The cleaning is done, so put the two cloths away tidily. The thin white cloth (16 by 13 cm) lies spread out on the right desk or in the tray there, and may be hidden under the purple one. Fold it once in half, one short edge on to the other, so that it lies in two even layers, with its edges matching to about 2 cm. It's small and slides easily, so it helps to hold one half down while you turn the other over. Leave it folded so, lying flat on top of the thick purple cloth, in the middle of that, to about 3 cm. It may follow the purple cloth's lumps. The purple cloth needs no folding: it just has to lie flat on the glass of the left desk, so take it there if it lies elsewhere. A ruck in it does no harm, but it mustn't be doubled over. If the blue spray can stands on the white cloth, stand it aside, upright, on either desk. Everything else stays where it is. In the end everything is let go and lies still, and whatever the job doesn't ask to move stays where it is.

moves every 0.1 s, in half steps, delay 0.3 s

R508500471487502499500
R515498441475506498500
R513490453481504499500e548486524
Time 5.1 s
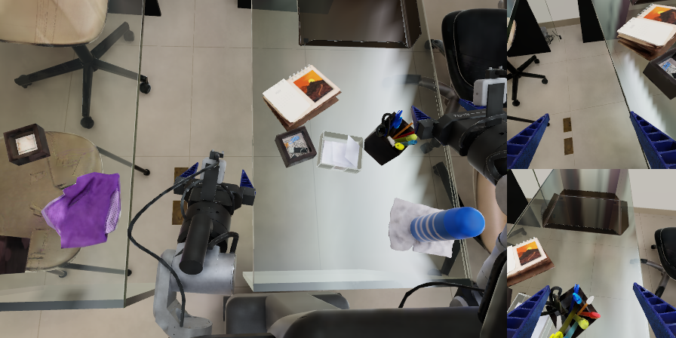C574 R603656332488558580598497517104e615650227 L492688303510559580599502486104e482642182

R513490453481504499500e560482527
R518498436474504496500
R510492454482502497500
R515494452481502494500e649408526
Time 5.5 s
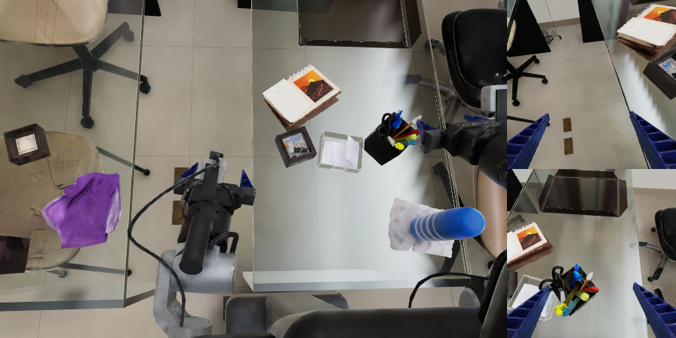C574 R605656322490570571599500514104e622648230 L492688303510559580599502486104e482642182

R517496438474504496500e651382532
R520498452479502494500
R515496452480502496500
R515498437473504498500e562412517
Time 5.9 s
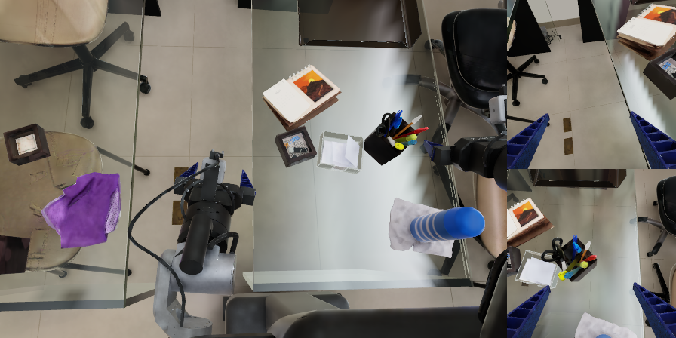C574 R609656307494583555600501510104e646633236 L492688303510559580599502486104e482642182

R516494455480502496500e547426513
R516496457480504496500
R515498448477506497500
R515496452480504496500e525450502
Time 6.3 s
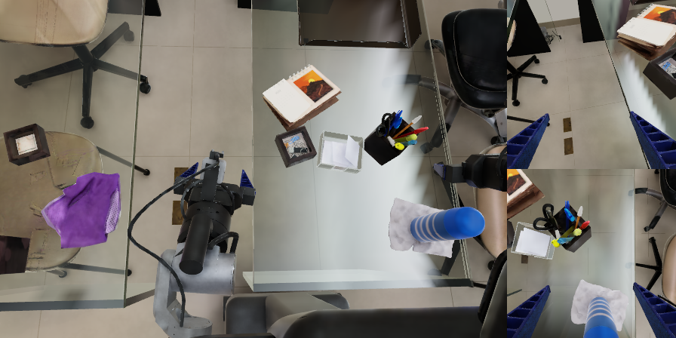C574 R611655298496591542600501508104e659618239 L492688303510559580599502486104e482642182

R511498474490502498500e522454498
R508498481492502499500
R507500473487502499500
R508498475490502498500e516456498
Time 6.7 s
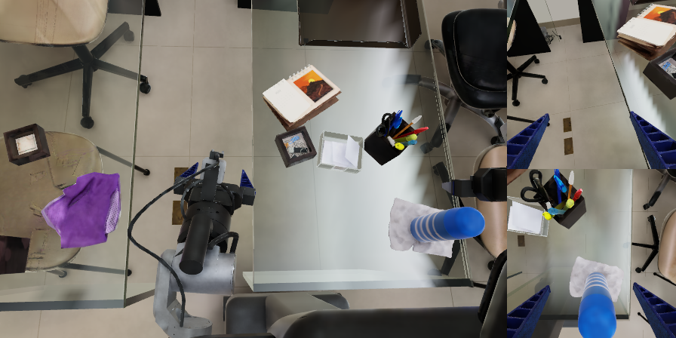C574 R613654288498596529600500505104e664609241 L492688303510559580599502486104e482642182

R508498481492502499500e519444495
R509500484492502499500
R505500487494502500500
R505498489e510458497
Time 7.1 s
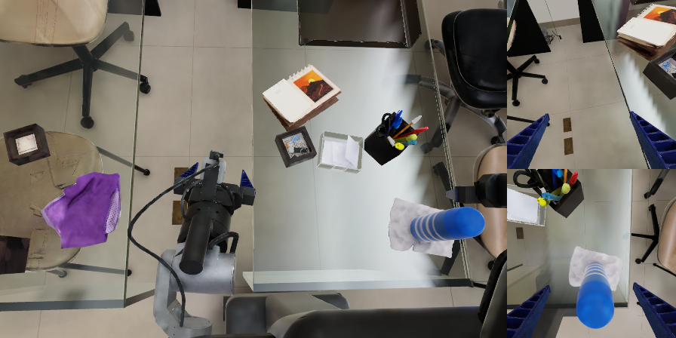C574 R615654283499598521600500504104e667601240 L492688303510559580599502486104e482642182

R505498489496502498500e512446496
R506500485493502497500
R504500491
R503500497e506472496
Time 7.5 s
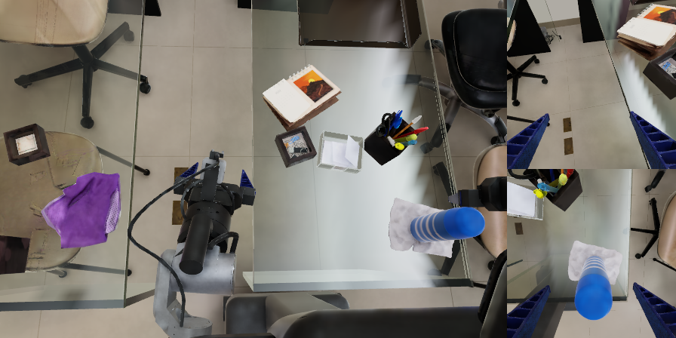C574 R615654281499598518600501503104e669595240 L492688303510559580599502486104e482642182

Re506472496
hold
hold
hold
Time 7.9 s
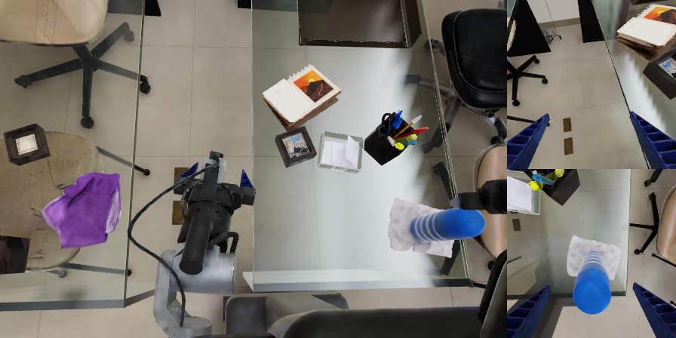C574 R616654279500599516600500502104e670590239 L492688303510559580599502486104e482642182

R502526486
R501552472
R501540472
R498536478e503492486
R499540482e503496486
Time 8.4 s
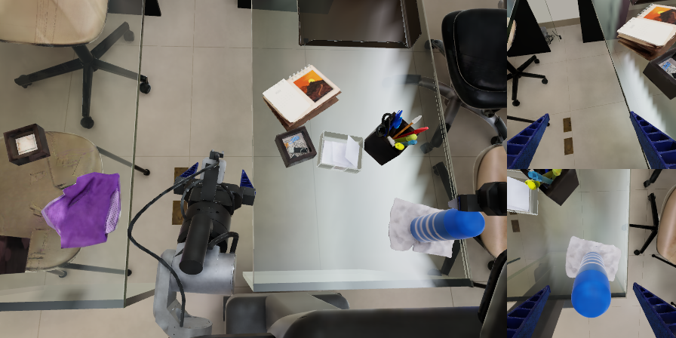C574 R616657278500599517600500502104e670590238 L492688303510559580599502486104e482642182

R503538477
R500524485
R498520488
R497520492
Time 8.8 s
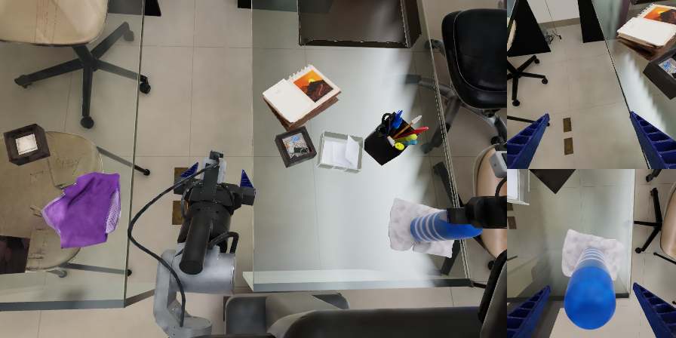C574 R616666274500599516600500502104e671591235 L492688303510559580599502486104e482642182

R497520492
R497516492
R499514493
R498512495
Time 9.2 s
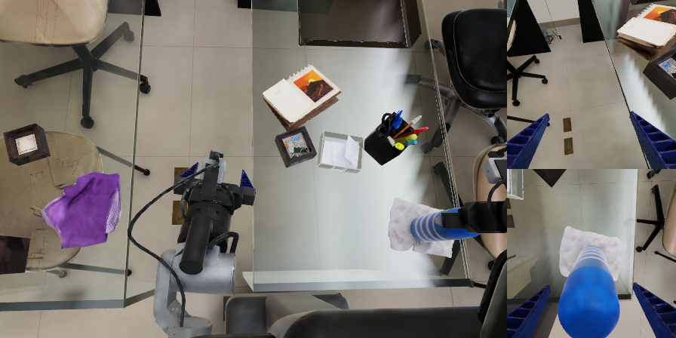C574 R616670272500599515600500502104e671593233 L492688303510559580599502486104e482642182

R498512495
R498512495
R498510495
R498504495500498500460
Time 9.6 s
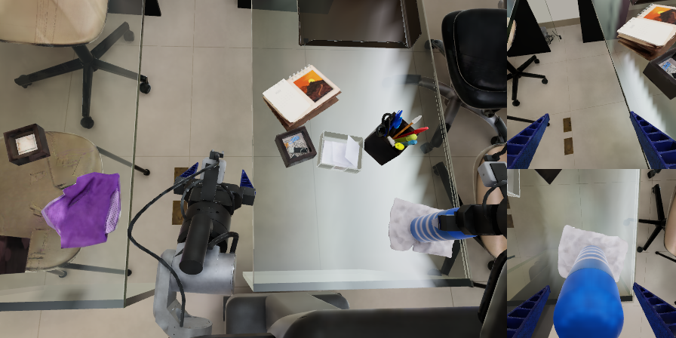C574 R616673272500599516600499502104e671595232 L492688303510559580599502486104e482642182

R497502497500498500460
R498502499500500500460
R498500499502500501475
R498500499502500501481
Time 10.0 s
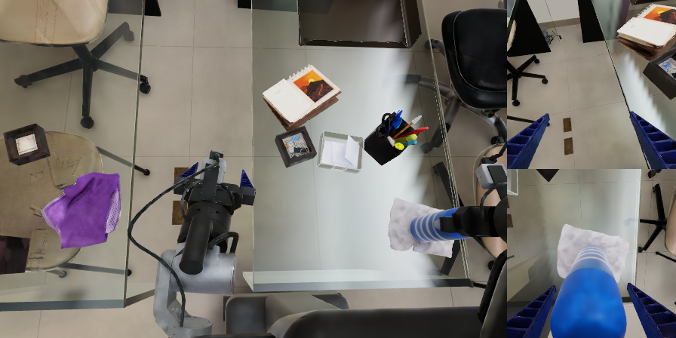C574 R616674271500599515600500502070e671596232 L492688303510559580599502486104e482642182

R498500499500500500481
R498500499500500500481
hold
hold
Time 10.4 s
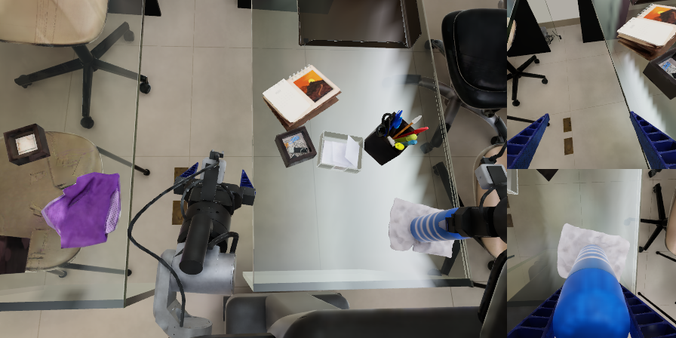C574 R616674271500599515600499502064e671596232 L492688303510559580599502486104e482642182

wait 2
R500472506
R501446513
R516456545
R521480565
R520492556
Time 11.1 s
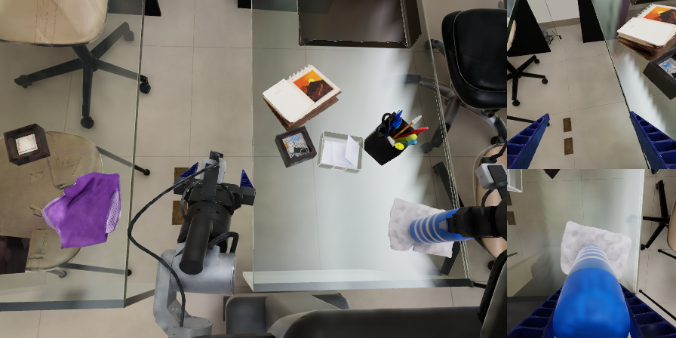C574 R615671271499599514600501502064e670595233 L492688303510559580599502486104e482642182

R517496554
R519500564
R520500567
R521500565
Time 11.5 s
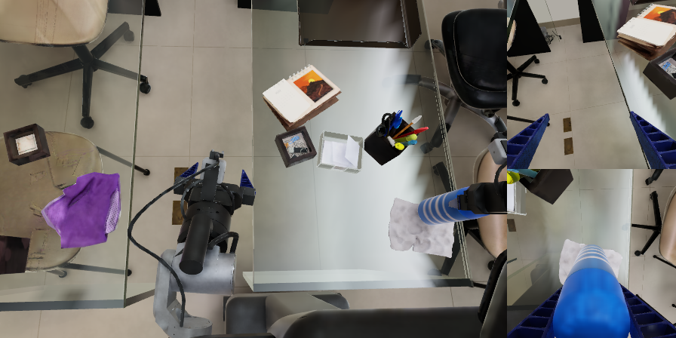C574 R618666282500599515600500503064e670593237 L492688303510559580599502486104e482642182

R522500567
R519498564
R518504557e488500530
R517508553e489498526
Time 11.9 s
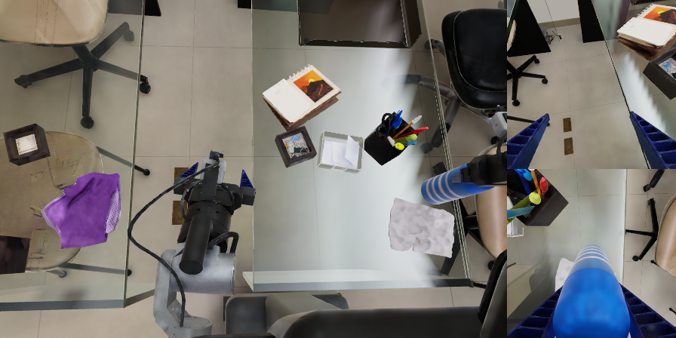C574 R622667295500599515600500503064e667596243 L492688303510559580599502486104e482642182

R515508543
R511506532
R509512521
R507516514
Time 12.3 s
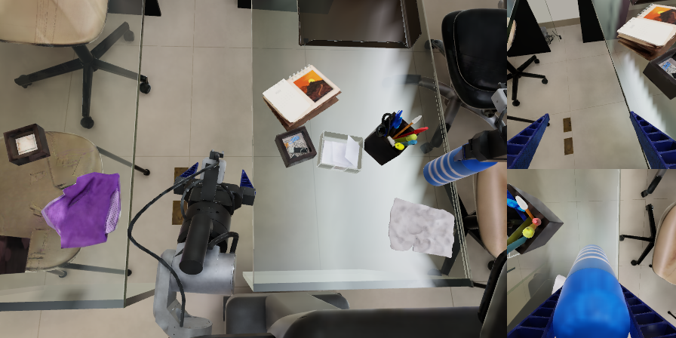C574 R625668306500599515600500502064e664598249 L492688303510559580599502486104e482642182

R505516509
R503512508
R504512506
R503510508e501494503
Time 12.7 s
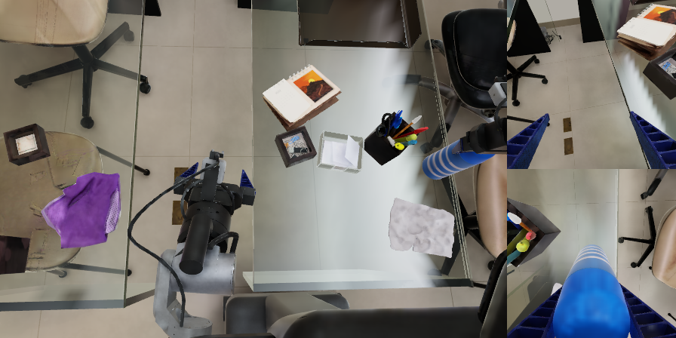C574 R626671310500599515600500502064e663600251 L492688303510559580599502486104e482642182

R504510506e501494503
R508508507
R507506505
R503502503
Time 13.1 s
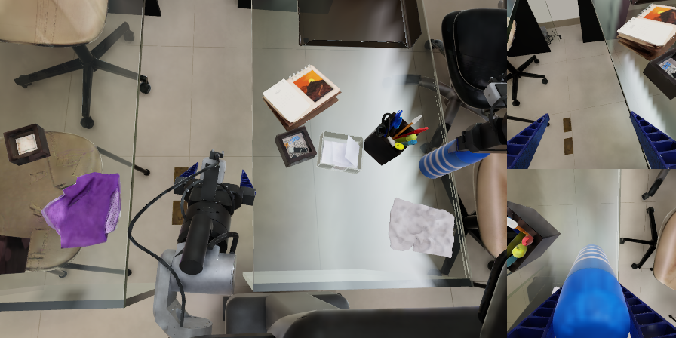C574 R626673311499599515600500502064e662600252 L492688303510559580599502486104e482642182

hold
hold
hold
hold
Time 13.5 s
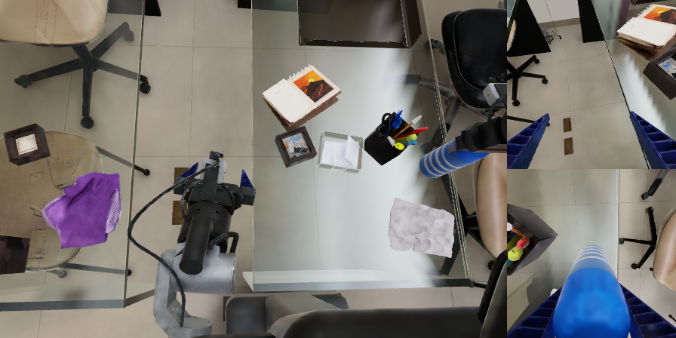C574 R627674312500599515600500502064e662600252 L492688303510559580599502486104e482642182

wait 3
R500504500
R500508500
R500510500
R501510498
R501512498
R501512498
R501512498
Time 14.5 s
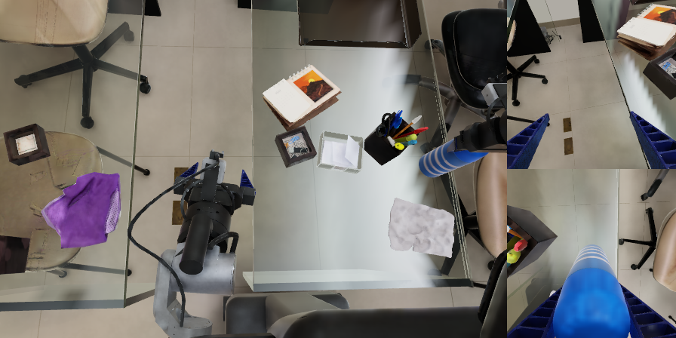C574 R627676312500599516600500502064e662601252 L492688303510559580599502486104e482642182

R500500500
R500500500500500500490
hold
hold
